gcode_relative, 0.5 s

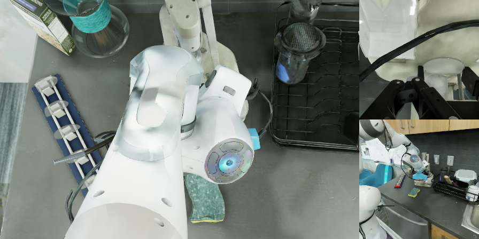R 663 49 89, 64 19 -74, -29 96 0, 57. Camera 323 -10 888, 31 11 -95, 3 -99 -10

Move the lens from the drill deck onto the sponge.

G91 G1 X-26.3 Y-5.6 Z27.1 A0.3 B0.0 C2.6 S16.8
